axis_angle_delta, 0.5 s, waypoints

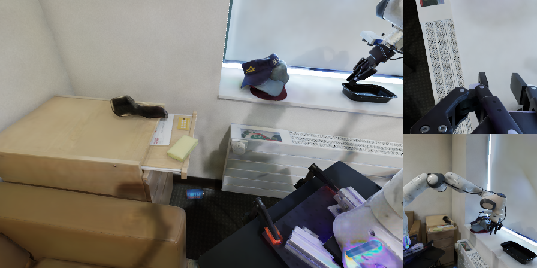R 393 -622 159, 28 20 -94, 63 -78 3, 36. Camera 61 409 485, 63 -45 -63, -53 -84 6

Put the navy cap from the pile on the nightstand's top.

position: 9.4 11.7 2.8; rotation: 0.86 -0.20 -0.46 39.3; gripper: 3.6
